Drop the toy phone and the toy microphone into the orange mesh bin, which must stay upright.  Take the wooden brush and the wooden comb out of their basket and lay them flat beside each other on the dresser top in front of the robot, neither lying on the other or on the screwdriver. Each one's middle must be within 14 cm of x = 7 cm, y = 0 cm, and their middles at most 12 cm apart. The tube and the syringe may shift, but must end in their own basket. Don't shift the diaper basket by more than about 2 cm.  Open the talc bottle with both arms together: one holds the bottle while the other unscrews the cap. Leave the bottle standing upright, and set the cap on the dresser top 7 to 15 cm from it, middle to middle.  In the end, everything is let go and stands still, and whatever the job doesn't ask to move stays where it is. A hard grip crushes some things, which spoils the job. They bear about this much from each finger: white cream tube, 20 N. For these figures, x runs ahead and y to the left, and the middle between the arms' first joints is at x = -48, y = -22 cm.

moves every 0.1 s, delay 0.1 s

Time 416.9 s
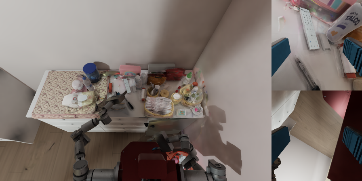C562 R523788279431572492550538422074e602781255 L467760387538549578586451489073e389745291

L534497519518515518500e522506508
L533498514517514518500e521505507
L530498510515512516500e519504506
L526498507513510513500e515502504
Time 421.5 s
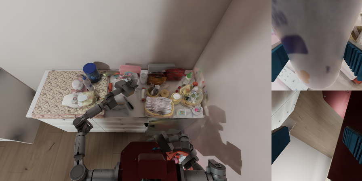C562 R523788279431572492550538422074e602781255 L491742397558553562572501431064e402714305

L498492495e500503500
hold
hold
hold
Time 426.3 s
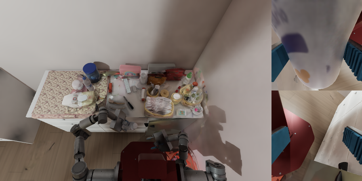C562 R520784283431572495460467586074e578779250 L477772312545588485472498404064e392733298

R474457535506505502500e504477552
R472453533506506501500e505470554
R472450529506507501500e505464553
R474452524505507502500e505461548
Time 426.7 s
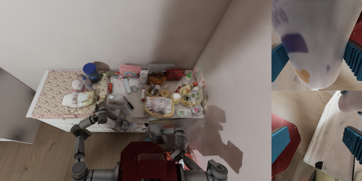C562 R509766298429570507469460586074e580769270 L477772312545588485472498404064e392733298

R478457520504506501500e505460541
R482465515503506501500e504462533
R487473510502505501500e504470523
R493484505e502481513
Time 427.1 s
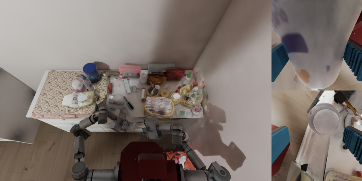C562 R500748305429568518479455587074e582753287 L477772312545588485472498404064e392733298

R497494502e500493505
hold
hold
hold
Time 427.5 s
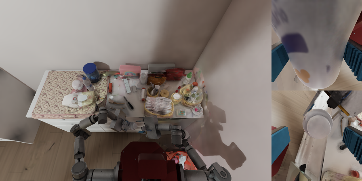C562 R498746306429568519480455587074e583750289 L477772312545588485472498404064e392733298

hold
R496504502
R492508504
R490509504
R493506502
R494506502
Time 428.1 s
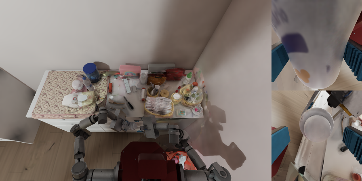C562 R496749308429568519479455587074e582751288 L477772312545588485472498404064e392733298

R491508503
R491508503
R493506502
R497503501500501500460
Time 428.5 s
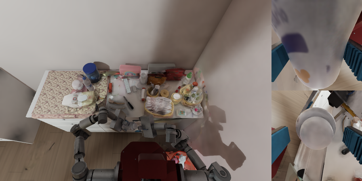C562 R492752309429568519480455587074e582752287 L477772312545588485472498404064e392733298

R499500500500501500460
R500500500500500500460
R500500500500500500460
R500500500500500500460
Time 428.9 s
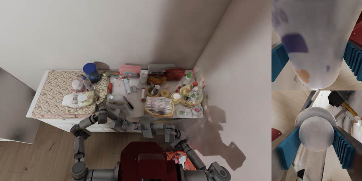C562 R492753309430569519480455587041e581752287 L477772312545588485472498404064e392733298

R500500500500500500460
R500500500517484496490
R500500500534468492490
R500500500538464491490
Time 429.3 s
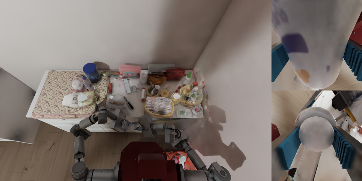C562 R491753309429568520464442573041e584751288 L477772312544588485472498404064e391733298

R501500501537465491490
R501500501536466490490
R501500501536465490490
R501500500537465491490e507494504
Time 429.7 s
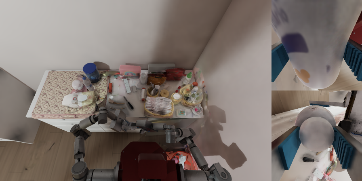C562 R491752309429568519431428500041e591745293 L477773312545588485472498404064e391733298

R501501500537465491490e503499501
R500500500537465491490
R499500500537465491490
R500501501537465491490e503496502
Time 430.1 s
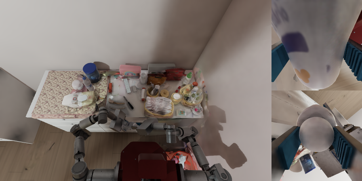C562 R491752309428567519443460428041e594742295 L476773312544589485473497404064e391733298

R501500500536465491490e498502499
R500500499536466491490
R500500500537465491490
R500500501537465491490e496503498
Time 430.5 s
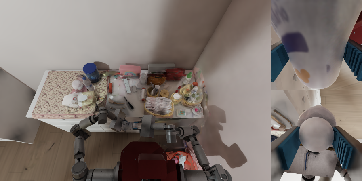C562 R492752309428568518492517402041e596740296 L476773312544589485474497404064e391733298

R500501500536465491490e495504498
R500501499536465491490
R500500500536466491490
R504497500520481495490e494506497
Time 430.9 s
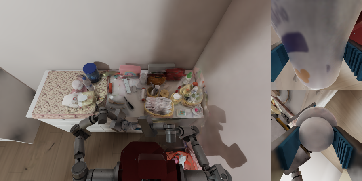C562 R491753308429568517546563438041e595740296 L476773312544588485473497404064e391733298

R507494498503497499490e492510495
R508492498
R508492498
R508492498e494505497
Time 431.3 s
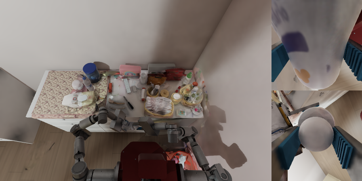C562 R494750308429568517554568450041e594742295 L476773312545588485473498404064e391733298

R509492498e491507496
R509491497
R510491498
R505496499
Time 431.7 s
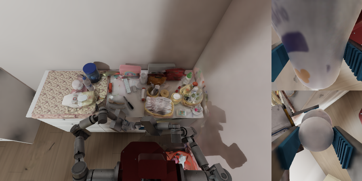C562 R498746307429569517553568449041e593743295 L476773312545588485472498404064e391733298

Re496503498
Re495504498
hold
hold
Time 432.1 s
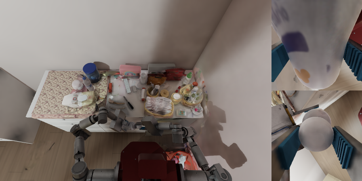C562 R499746307429569517554568449041e592743295 L476773312545588485472498404064e391733297

hold
L497491506499496494490
L495482512498493487490
L494481513498493485490
L494481513498492485490
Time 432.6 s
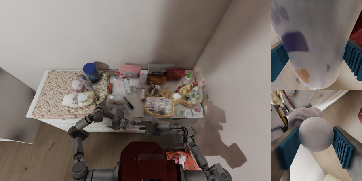C562 R499745307429569517554568449041e592743295 L475767316556582487478500402064e386734294

L493480513498492485490
L494480513499492486490
L494480513498492486490
L493481513498493485490
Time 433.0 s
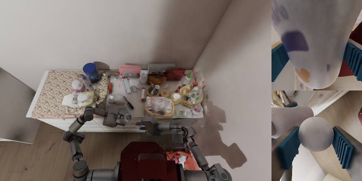C562 R499746307429569517554568450041e592743295 L473758321574567493490500401064e378738287

L496490507499495492490
L498498502
hold
hold
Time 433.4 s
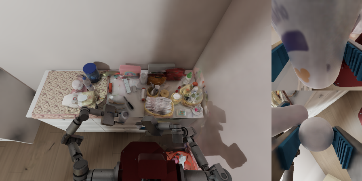C562 R499746307429569517554568450041e592743295 L471755324581559496496499400064e375740283

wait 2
L504499506501499498490e503503501
L513496524501497493490e511508505
L523494545502493487490e521514510
L529496561503489484490e529519511
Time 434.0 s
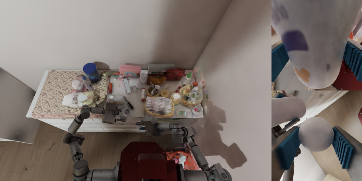C562 R499746307429569517554568450041e592743295 L475754332585553500500501400064e379743285

L530502569502487484490e535520513
L529509569501486486490e539519512
L527517563501486488490e540517510
L523522551501488491490e536514507
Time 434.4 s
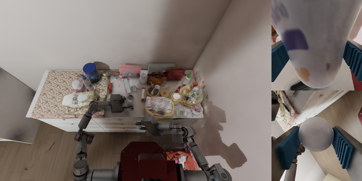C562 R499746307429569517554568450041e592743295 L488756361592532520520502402064e393750289

L519521536500491495490e529510505
L512513520499495497490e518505503
L505504507e506502501
hold
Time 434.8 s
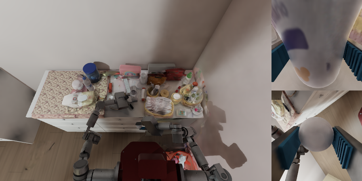C562 R499746307429569517554568450041e592743295 L494764374592526530531499405064e404754291

hold
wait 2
R498503505500502499490e498500500
R491513519498508498490e493501498
R485526534497515497490e488503496
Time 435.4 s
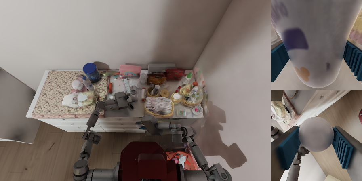C562 R498747310431569519552567447041e591743295 L494764374592526530532499405064e404754291

R485537546498519495490e484504494
R488543552500521493490e481504493
R492544552503520492490e480503492
R497538546506517492490e482503492
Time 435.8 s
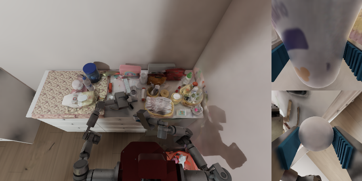C562 R493763330445575537540562433041e585745292 L494764374592526530532499405064e404754291

R501528535506513494490e486503494
R502515521504508496490e492502496
R500505507502503498490e496500498
hold
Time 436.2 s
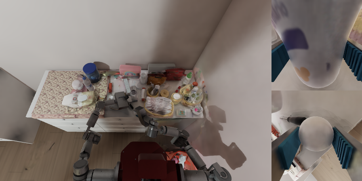C562 R494774343459576550534563430041e579746290 L494764374592526530531499405064e404754291

hold
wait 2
R500505500 L500506500
R500510500 L500512499
R500509500 L500511499
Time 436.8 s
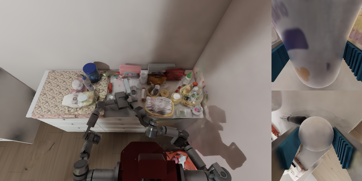C562 R493775343459576550534564431041e579746289 L494765374592526530531500405064e404755291

R501508500 L500510500
R500509500 L500512500
R500508500 L500509500
R500505500 L500506500
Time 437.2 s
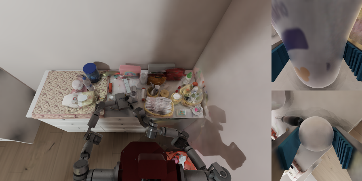C562 R493778343459576550534564431041e580748289 L494770374592526530531500405064e405756290

R500500503500500501526 L500503500500499500514
R498497505500500501526 L499501500500499501510
R497495505500500500518 L499500499500500501506
R498495505 L500501500
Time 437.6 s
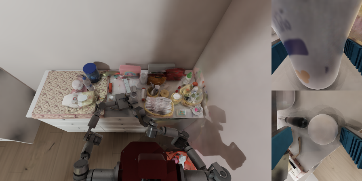C562 R492777345458575551533565432066e580748289 L494771374591526531532500405076e405757289

R500495502 L496497499
R502495497 L491493496
R503495496 L489493496
R502497498 L493496498
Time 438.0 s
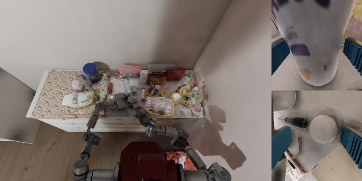C562 R492776344458576550533564431067e579747289 L492768374591526531532501405075e403757289

R502497499 L493496498
R502496498 L492494497
R502496497 L491494497
R503497497 L492495497
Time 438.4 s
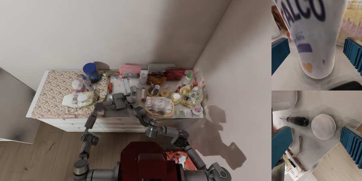C562 R493775343458576550533564431067e579747289 L489766372591526531532501405075e400756288

R503497498 L493496498
R502497498 L494496498
R501497498 L494496498
R501498499 L494497499
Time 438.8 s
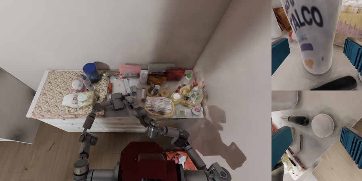C562 R494773342458576550533564431067e580747290 L486764371591526531532501405075e398756288

R502498499 L495497499
R502498499 L496498498
R501498499 L496498498
R501499499 L496498499
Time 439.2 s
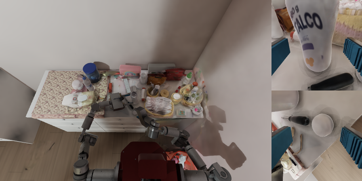C562 R495773342458576550533564431067e580746290 L484762371591526531532501405075e396756287

R501499499 L497498500
R501499499 L498498499
R501499499 L498499499
L497499499
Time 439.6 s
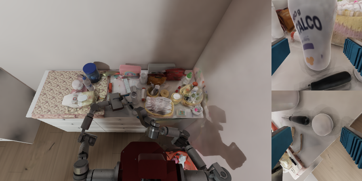C562 R495772341458576550533564431067e580746290 L483761370591526531532501405075e395755287

R501499499e497503497 L497499499
Re497503497 L498499500
R500499499 L498499500
L498499499
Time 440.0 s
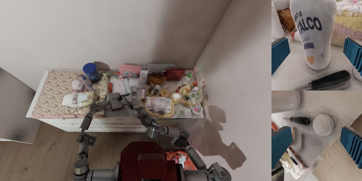C562 R496771341458576550533564431067e580747290 L482761370591526531532500405075e394755287

L498499499
R501499500 L498499499
R501499499 L498499500
L498499500
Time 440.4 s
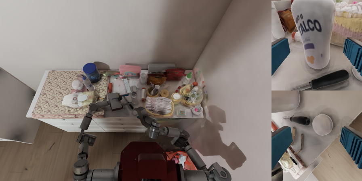C562 R496771341458576550533564431067e580747290 L481760370591526531532501405075e394755286

R500499500 L498499499
R501498499 L498499499
hold
hold
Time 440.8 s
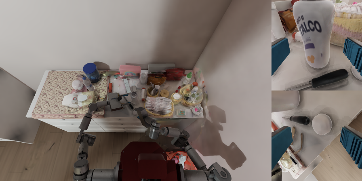C562 R496771341458576550534564431067e580747290 L481760370591526531532501405075e393755286

hold
hold
hold
hold
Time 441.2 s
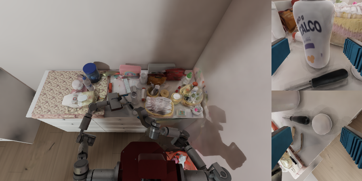C562 R496771340458576550534564431067e580747290 L480760370591526531532500405075e393755286

hold
hold
hold
hold
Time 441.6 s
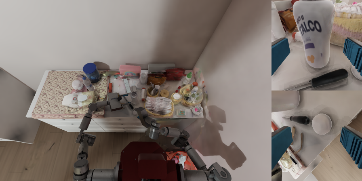C562 R496771340458576550533564431067e580747290 L480760370591526531532500405075e393755286

hold
hold
hold
hold
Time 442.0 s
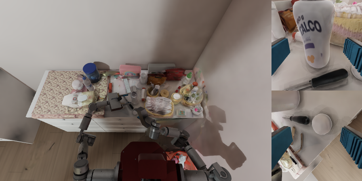C562 R496771340458576550533564431067e580747290 L480760370591526531532500405075e393755286

done
